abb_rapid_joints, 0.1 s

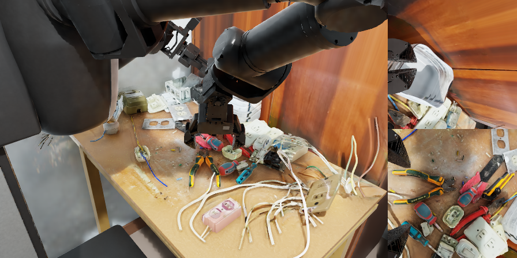R joints 64 -120 -32 -139 -100 24 -30, 296 -155 100, 28 29 -92, 73 -68 1, 92. L joints -20 6 -1 -97 -28 42 -67, 580 119 137, 52 -65 -56, -78 -62 0, 8. Camera -183 -643 595, 54 65 -53, 77 -64 0
T_ROB_R: MoveAbsJ [63.7,-120.3,-32.4,-138.9,-99.5,23.8,-30.3], vmax, fine, tool0;
T_ROB_R: g_MoveTo 92.4;
T_ROB_L: MoveAbsJ [-20.0,6.4,-0.9,-96.6,-27.5,41.5,-67.4], vmax, fine, tool0;
T_ROB_L: g_MoveTo 7.8;

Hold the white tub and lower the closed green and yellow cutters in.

T_ROB_R: MoveAbsJ [65.0,-127.2,-35.5,-136.4,-105.7,24.8,-31.2], vmax, fine, tool0;
T_ROB_L: MoveAbsJ [-19.6,8.4,-2.4,-96.6,-25.1,42.0,-65.6], vmax, fine, tool0;
T_ROB_L: g_MoveTo 5.8;
